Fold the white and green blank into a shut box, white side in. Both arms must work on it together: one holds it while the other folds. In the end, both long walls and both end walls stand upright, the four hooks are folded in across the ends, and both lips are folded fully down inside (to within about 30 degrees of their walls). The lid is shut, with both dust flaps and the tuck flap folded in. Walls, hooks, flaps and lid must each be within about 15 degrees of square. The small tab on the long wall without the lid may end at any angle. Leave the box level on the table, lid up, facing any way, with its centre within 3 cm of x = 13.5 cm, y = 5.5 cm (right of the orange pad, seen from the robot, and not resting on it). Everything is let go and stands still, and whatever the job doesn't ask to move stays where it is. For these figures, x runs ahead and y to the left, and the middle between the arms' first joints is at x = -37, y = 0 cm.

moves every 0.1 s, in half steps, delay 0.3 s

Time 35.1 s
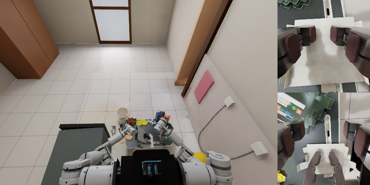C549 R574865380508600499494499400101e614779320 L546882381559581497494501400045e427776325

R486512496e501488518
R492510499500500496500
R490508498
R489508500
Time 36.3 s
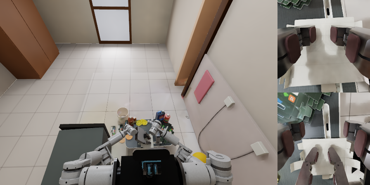C549 R567871380512599499493500400101e611776323 L546882381559581497494501400045e427776325

R497502501
R496504498
R496504498
R498504499e504490515
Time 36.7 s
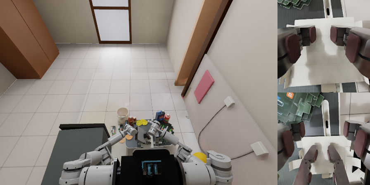C549 R565871379512599499493500400101e611775324 L546882381559581497494501400045e427776325

R497502501e506488518
R499502502499500497500
R497502501
R496502500
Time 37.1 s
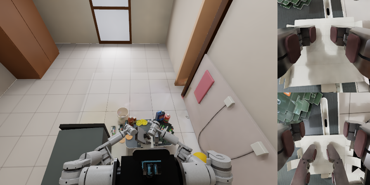C549 R564872379512599499493500400101e611775325 L546882381559581497494501400045e427776325

R496504500
R496504500
Re506492511
Re508492512
